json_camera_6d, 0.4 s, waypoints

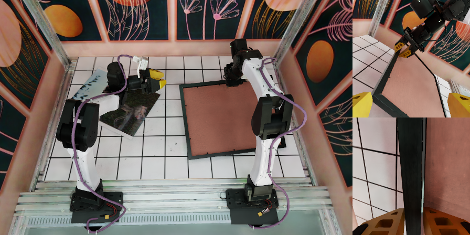R 238 -167 1032, -5 16 99, 12 98 -15, 16. L -56 -158 921, 98 -16 10, 17 51 -85, 70. Camera 948, 0 -50 -87
{"right": {"position": [0.238, -0.167, 1.032], "rotation": [0.991, -0.114, 0.070, 0.123, 0.980, -0.155], "gripper": 0.016}, "left": {"position": [-0.056, -0.158, 0.921], "rotation": [-0.084, -0.848, -0.523, 0.167, 0.506, -0.846], "gripper": 0.070}}

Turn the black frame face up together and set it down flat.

{"right": {"position": [0.228, -0.206, 0.979], "rotation": [0.989, -0.122, 0.084, 0.116, 0.991, 0.071], "gripper": 0.000}, "left": {"position": [-0.056, -0.158, 0.921], "rotation": [-0.083, -0.849, -0.522, 0.167, 0.505, -0.847], "gripper": 0.070}}
